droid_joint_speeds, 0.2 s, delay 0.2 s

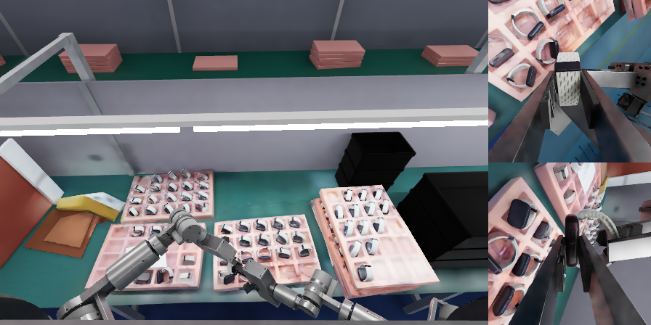R joints 102 -83 -132 -63 6 15 -86, 372 25 191, 52 69 -50, 30 40 87, 12. L joints 69 97 -59 -70 -27 79 -15, 393 55 222, -12 -51 -85, -49 -71 50, 21. Torso joints 340. Base. Camera 60 2 1116, 69 0 -73, 0 -100 0

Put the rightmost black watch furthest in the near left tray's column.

[0.00, 0.00, 0.00, 0.00, 0.00, 0.00, 0.00, 0.71, 0.00, 0.00, 0.00, -0.01, 0.00, 0.01, -0.01, 0.87, 0.000, 0.000, 0.000, 0.00]
